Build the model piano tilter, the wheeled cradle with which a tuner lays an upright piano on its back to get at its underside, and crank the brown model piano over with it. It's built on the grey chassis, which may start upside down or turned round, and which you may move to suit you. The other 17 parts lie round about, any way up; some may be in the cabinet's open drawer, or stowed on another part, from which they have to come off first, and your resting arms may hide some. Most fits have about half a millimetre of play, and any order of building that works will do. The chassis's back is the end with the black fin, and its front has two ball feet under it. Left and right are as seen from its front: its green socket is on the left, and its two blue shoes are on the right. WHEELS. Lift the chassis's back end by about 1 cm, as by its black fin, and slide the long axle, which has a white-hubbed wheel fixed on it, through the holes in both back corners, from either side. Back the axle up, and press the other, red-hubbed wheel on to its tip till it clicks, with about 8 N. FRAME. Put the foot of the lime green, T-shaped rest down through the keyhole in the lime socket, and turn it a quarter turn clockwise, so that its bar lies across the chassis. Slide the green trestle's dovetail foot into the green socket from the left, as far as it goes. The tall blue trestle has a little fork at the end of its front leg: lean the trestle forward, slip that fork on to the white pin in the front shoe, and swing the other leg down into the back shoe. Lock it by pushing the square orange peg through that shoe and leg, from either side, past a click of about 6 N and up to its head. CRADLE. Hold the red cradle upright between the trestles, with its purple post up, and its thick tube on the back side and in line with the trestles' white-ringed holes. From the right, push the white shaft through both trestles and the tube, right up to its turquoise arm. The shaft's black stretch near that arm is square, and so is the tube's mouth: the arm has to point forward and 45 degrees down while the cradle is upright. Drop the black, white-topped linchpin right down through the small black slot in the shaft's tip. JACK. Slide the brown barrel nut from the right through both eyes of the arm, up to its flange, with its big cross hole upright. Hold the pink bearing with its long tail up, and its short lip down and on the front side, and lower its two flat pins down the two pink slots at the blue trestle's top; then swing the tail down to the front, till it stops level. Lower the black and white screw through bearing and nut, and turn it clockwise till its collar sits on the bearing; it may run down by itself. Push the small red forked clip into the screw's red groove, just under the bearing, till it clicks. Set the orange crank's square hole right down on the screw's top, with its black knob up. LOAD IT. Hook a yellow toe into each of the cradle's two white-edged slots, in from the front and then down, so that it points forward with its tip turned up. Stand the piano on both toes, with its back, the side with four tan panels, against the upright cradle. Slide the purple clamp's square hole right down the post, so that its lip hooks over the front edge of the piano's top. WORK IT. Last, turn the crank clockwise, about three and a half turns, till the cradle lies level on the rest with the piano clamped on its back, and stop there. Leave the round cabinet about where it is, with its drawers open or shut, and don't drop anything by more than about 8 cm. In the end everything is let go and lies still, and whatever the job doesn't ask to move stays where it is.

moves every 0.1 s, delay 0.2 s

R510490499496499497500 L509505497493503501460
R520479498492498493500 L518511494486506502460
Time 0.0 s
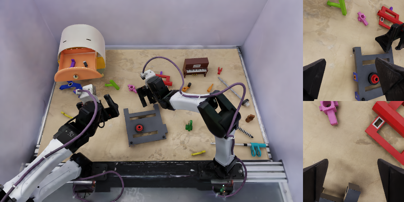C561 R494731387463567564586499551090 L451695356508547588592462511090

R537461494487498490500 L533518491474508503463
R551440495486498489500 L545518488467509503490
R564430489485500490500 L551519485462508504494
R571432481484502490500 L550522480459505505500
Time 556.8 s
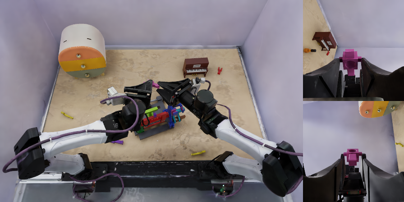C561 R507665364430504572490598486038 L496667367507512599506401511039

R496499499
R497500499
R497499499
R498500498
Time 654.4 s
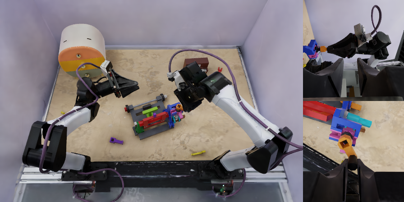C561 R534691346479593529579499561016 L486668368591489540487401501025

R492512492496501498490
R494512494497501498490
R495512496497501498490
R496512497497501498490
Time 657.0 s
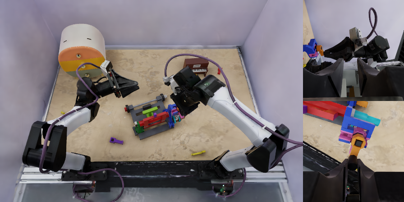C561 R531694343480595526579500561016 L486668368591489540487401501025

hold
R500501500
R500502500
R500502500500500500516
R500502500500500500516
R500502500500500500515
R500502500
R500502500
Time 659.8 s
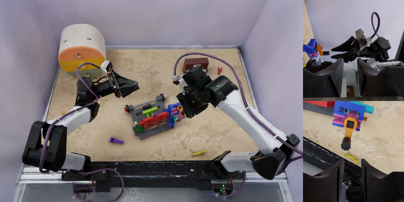C561 R538688340481594529585501553031 L486668368591489540487401501025

R547506554513540502500
R542516566517535500500
R538524573520531499500
R535526579522527498500
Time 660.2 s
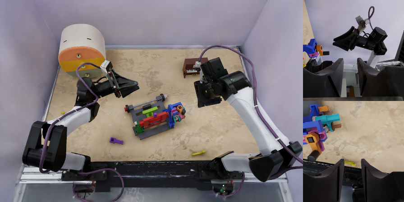C561 R552688352494592539599500516031 L486668368591489540487401501025

R534528584523524497500
R535529586522522497500
R537527587522521497500
R538526586521519498500
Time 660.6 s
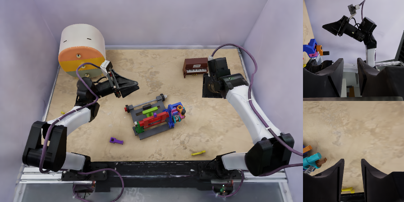C561 R563699372508585552599496490031 L486668368591489540487401501025

R540526584519517498500
R541527581517515499500
R542528579516513499500
R542525579515510499500
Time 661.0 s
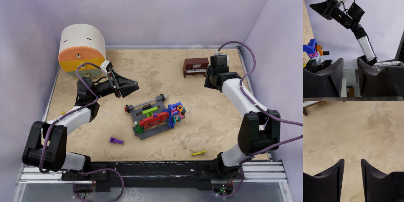C561 R573711394521577560596496473031 L486668368591489540487401501025

R542518580515508499500
R538511574514505500500
R533509564512503500500
R525506550509500500500
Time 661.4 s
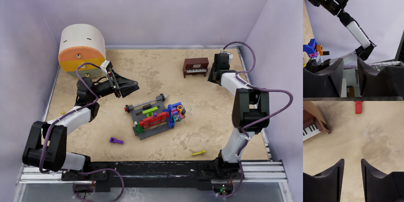C561 R585725414528573562592497462031 L486668368591489540487401501025

R518504540507499500500
R511499528505498501500
R506496520505498501500
R504494514504498500500
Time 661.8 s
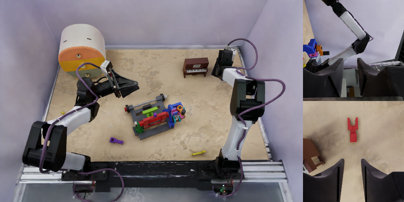C561 R593730427530570565591499459031 L486668368591489540487401501025

R503494512504498500500
R503495511503499500500
R503495511503499500500
R503496509
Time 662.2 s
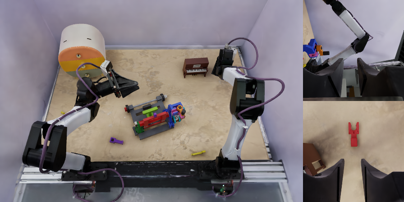C561 R593730428529569566591500460031 L486668368591489540487401501025

R503499506
R502501502
hold
hold
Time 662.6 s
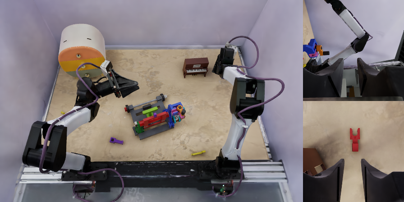C561 R594729430529567568592501460031 L486668368591489540487401501025

hold
hold
R502505504503500498500
R503511508505500496500
R503511506504500496500
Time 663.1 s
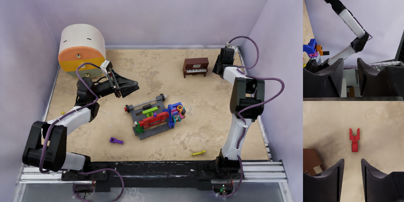C561 R594729430529567568592501460031 L486668368591489540487401501025

R504517503503500495500
R505519500502500495500
R505518501503501494500
R505518500502501495500
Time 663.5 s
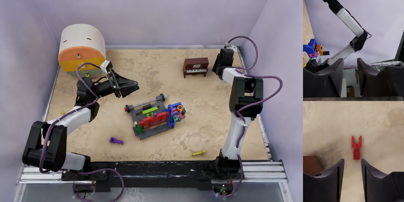C561 R595730434529562573592501462031 L486668368591489540487401501025

R505516499502502495500
R505514498502502495500
R505514498502502495500
R505515497502502495500
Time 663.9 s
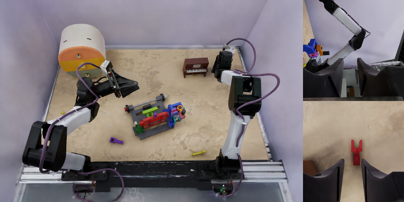C561 R596734436530558575593500463031 L486668368591489540487401501025

R504514496500502496500
R503512494499502497500
R502509493499502498500
R501507493
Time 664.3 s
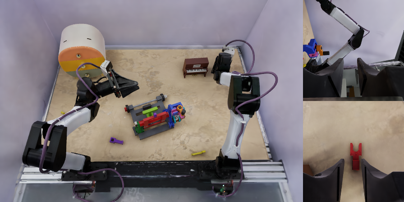C561 R597736438532555577593498463031 L486668368591489540487401501025

R501508492498502498500
R501509491497502498500
R501509492497501499500
R500505495
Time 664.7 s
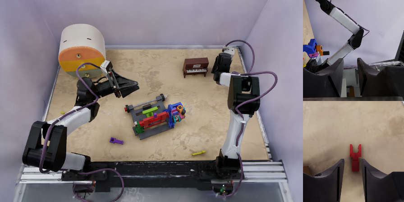C561 R597736438533554577593498462031 L486668368591489540487401501025

R500502498
hold
hold
R500500500500500500470
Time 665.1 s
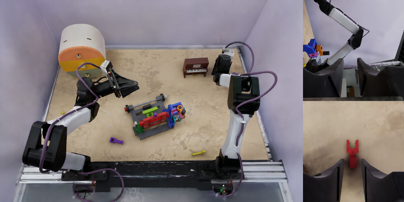C561 R598738436534555576592496461031 L486668368591489540487401501025

R500500500500500500470
R500500500500500500479
R499500500500500500488
R499500500500500500488
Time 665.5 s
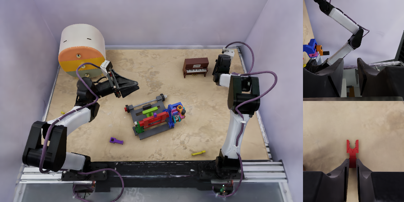C561 R598738436534555576592496461013 L486668368591489540487401501025

R500500500500500500488
hold
R500493499 L506510508500502503500
R499487499 L512521516500504505500
R499470499 L521538532499508509500
R500454498 L529549542499510511500
R500428498 L533555546501513512500
R500403501 L534558545501514512500
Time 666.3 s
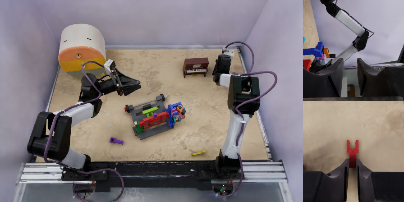C561 R598738435534556575592496461013 L489676375592494538492400504025

R493385502502495499490 L533558543502515511500
R486382498499489499490 L533558543501516511500
R470407488491476498490 L533559542501516509500
R454436478483465498490 L533560540500517509500
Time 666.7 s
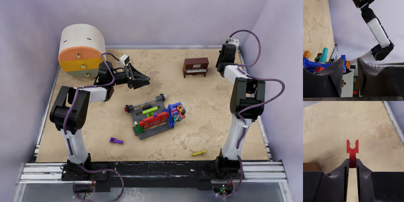C561 R598716437534556575592495462013 L500693391596505526503400505025

R441468471478455498490 L530557534498516507500
R433486468477450498490 L527553528497515507500
R429493467481446500490 L520542518497513505500
R429495468484445502490 L516533512497511504500
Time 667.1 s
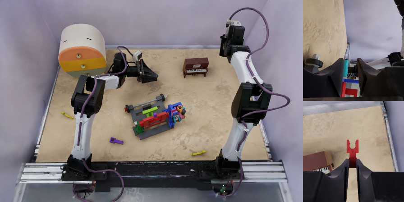C561 R590696434516563576599489488013 L510711407598512514511401503025

R428501470488444505490 L509520502497508502500
R428506471490444507490 L505511496497506501500
R426517471493443511490 L502505491497505501500
R424524470495443513490 L502502492498505500500
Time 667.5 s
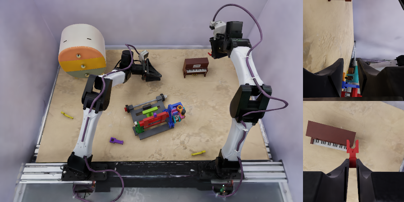C561 R574694425483573566593490536013 L514720413599515507515401503025

R422528470499444517490 L503501493499504500500
R422528470502445521490 L503500495499504499500
R420534468505446526490 L503501495499503499500
R421539466506448529490 L502502496
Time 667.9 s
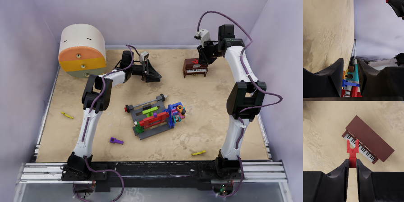C561 R557702419449574545565499576013 L514721412599516505516401504025

R426540467507454531490 L501503498
R431533472509460532490 L500503499
R444519478510469530490 L499502500
R454508483509476527490
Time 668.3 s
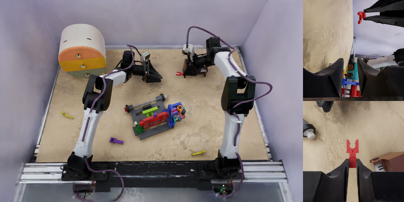C561 R540718411422560517526506596013 L515721411599515502515401504025

R469495487506484521490
R479488490503490516490
R485485491501494513490
R487486492499495511490
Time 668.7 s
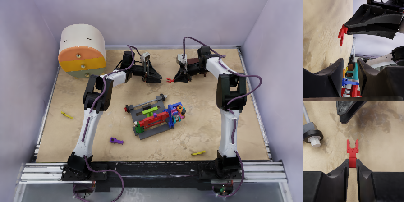C561 R530726408411546504505500600013 L515721411599515502515401505025

R488487491498496510490
R489488490497496509490
R490489491496497508490
R492491492497497506490
